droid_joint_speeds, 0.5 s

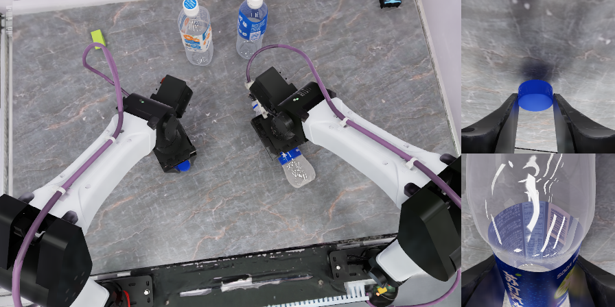R joints 30 112 76 -51 1 8, 290 -135 26, 7 2 -100, 38 -93 1, 48. L joints -30 116 81 -58 1 -51, 280 109 26, -5 0 -100, 37 -93 -2, 29. Camera 166 5 726, 17 -2 -98, -12 -99 0

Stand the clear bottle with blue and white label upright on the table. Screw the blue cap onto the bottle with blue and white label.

[0.53, -0.79, -0.80, 1.41, 0.95, -0.48, 0.61, 0.49, -0.52, 0.28, -0.36, 1.05, -1.14, 0.74]
